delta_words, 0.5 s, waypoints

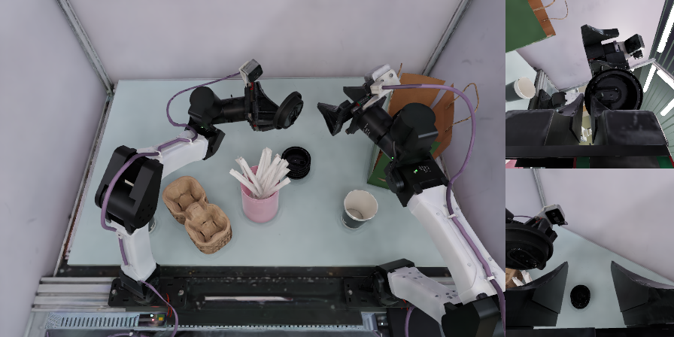R 165 573 510, -57 -6 82, 82 -7 57, 68. L 63 612 490, 98 -20 -3, -20 -95 -24, 11. Camera 957, -2 86 50, 100 3 0

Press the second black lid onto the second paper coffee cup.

R left 67 up 9 near 75 tipaway 28 ccw 21 tipleft 1 open 16 L right 0 tipaway 0 close 3
